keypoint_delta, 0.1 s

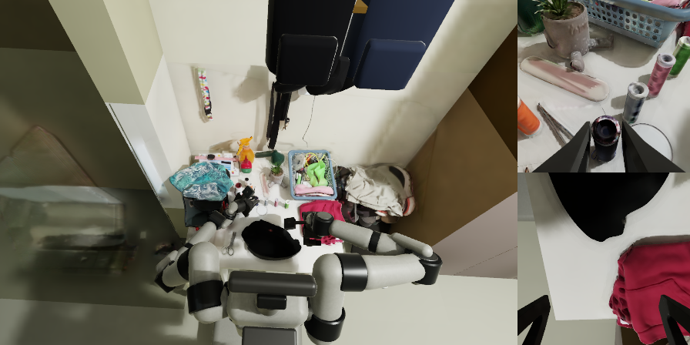R 232 1067 436, 0 100 -1, 4 1 100, 89. L 20 1165 645, 72 42 55, 60 1 -80, 25. Camera 1215, 2 82 57, 100 -3 0

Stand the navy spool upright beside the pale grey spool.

L500500499508500489492499511
